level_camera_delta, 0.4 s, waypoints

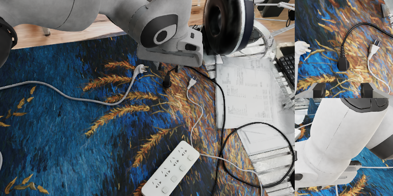R 123 704 480, 7 98 -17, 98 -11 -19, 45. Camera 820, 7 88 46, 100 -8 0

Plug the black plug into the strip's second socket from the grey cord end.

R506567502490495497502
